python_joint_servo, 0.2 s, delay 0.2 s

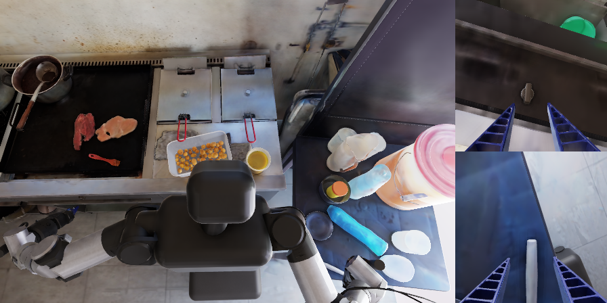R joints 66 -34 -30 -95 -65 47 -26, -193 -574 58, -11 -24 -96, -91 40 0, 58. L joints 32 72 1 -41 156 60 -10, 121 688 128, 53 -7 -85, -21 95 -21, 45. Camera -39 -37 1279, 35 -1 -94, -3 -100 0
right.servo_j([1.150, -0.599, -0.520, -1.651, -1.134, 0.824, -0.451])
right.gripper.move(0.058)
left.servo_j([0.558, 1.256, 0.022, -0.711, 2.722, 1.041, -0.175])
left.gripper.move(0.045)

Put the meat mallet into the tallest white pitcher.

right.servo_j([1.118, -0.574, -0.490, -1.674, -1.055, 0.836, -0.360])
right.gripper.move(0.041)
